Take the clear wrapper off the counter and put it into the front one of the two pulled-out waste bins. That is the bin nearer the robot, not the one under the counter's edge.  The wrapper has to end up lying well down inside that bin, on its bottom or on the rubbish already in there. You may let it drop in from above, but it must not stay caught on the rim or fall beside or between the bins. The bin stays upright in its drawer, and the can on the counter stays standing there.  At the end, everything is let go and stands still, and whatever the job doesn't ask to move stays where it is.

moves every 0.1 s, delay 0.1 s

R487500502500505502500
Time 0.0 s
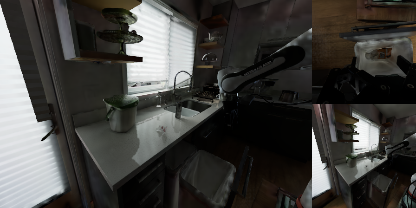C517 R619581401526596487426510433084e637474303

R473500504500509504500
R447499508500518507500
R427498514500525509500
R415498519501529510500
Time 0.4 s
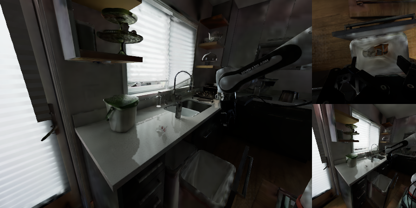C517 R608581401517597484417505444084e635474306

R411499521501530511500
R410500523502531511500
R411499522503532511500
R411499522504532511500
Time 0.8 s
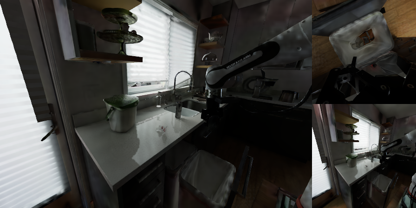C517 R581581405500599484404495471084e630474313

R411499521504531511500
R411501520505531511500
R410503520506531510500
R410506520507531510500
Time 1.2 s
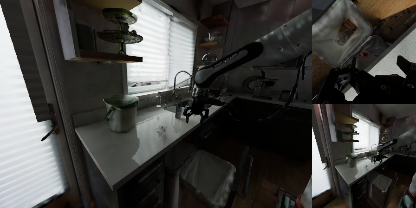C517 R555581410485599492401485501084e624475319

R410508520507531510500
R418510518506528509500
R427510517506525507500
R444509516504518505500
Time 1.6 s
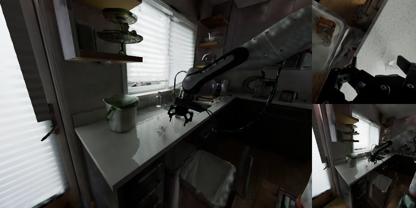C517 R530584413476597506407475527084e617477324

R458506515503511503500
R475503514502506501500
R487500512501504500500
R494498510
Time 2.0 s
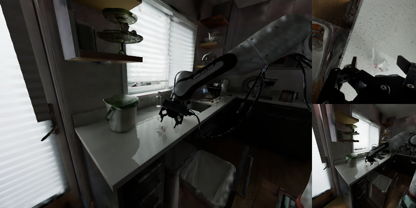C517 R520587415474596509410472535084e612479327

R497497508
R498497507
R498497506
R499498505
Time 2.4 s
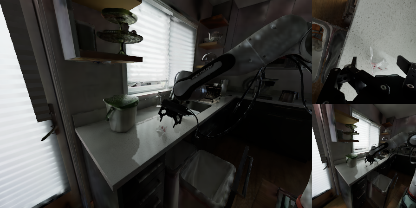C517 R520586416474596510411472536084e611479328

R499500503
hold
hold
hold
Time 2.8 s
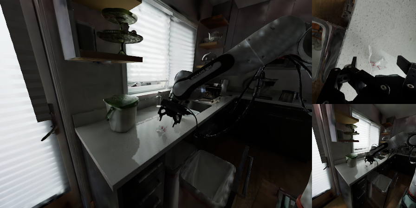C517 R519586417474596511411472536084e611480329

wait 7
R502505506500498500500
R502511512500497500500
R501520516500495500500
R498528519500493500500
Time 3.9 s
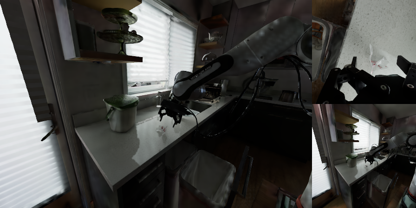C517 R520587418475596510411473536084e610480330

R493533516500492501500
R488536513500492502500
R485531509501494503500
R485525507501496503500
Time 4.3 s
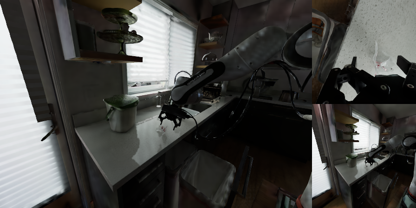C517 R521596422477597508408475530084e607483335

R487514505501498504460
R489506503501499504460
R491501502501499504460
R493499501500499504460
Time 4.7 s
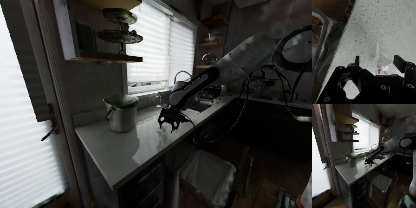C517 R519601423477597508408475529069e604485338

R493499501500499503460
R494500501500499503460
R495501501501499503460
R496502501501499502462
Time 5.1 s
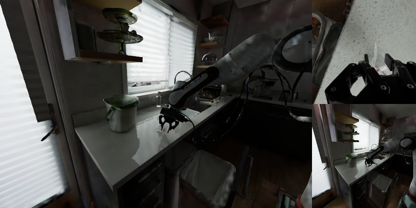C517 R518600423475596508408474529034e604485338

R499502500500499501471
R500502499500500500479
R502502499500500499486
R502502499500500499489
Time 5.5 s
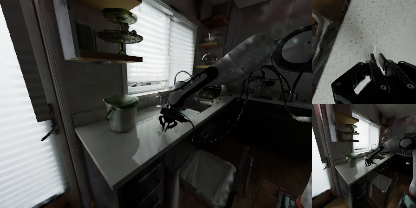C517 R517600424473596509408472528011e604485338

R502502499500500499489
R502502499500500499490
R502502499
R502502499
R502502499
R502502499
R502502499
R502502499
R502502499
R502502499
R502502499
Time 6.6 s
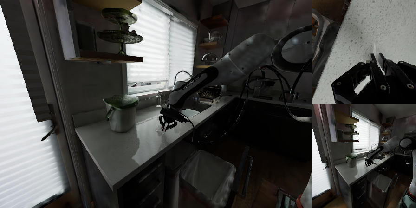C517 R517600424473596509408472527011e604485338

R502502499
R502502499
R502502499
R501502499
R501502499
R501502499
R501502499
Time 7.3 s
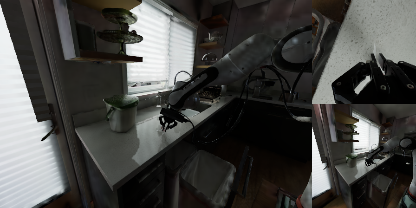C517 R517600424474596509408472527011e604485338

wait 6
R501490499
R502480499
R512465495
R522450491
R545450481
